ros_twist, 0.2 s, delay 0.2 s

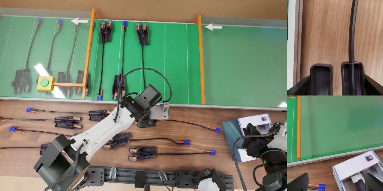R 192 -368 286, 76 -18 -62, -21 -98 3, 65. L 254 -39 66, 1 -33 -94, -100 -8 2, 56. Camera 145 3 858, 25 -1 -97, 3 -100 2

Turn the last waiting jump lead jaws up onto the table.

right_twist: {linear: {x: -0.003, y: 0.001, z: 0.001}, angular: {x: 0.00, y: 0.00, z: 0.00}}
right_gripper: {position: 0.066}
left_twist: {linear: {x: -0.004, y: 0.002, z: -0.040}, angular: {x: 0.01, y: 0.02, z: -0.01}}
left_gripper: {position: 0.041}
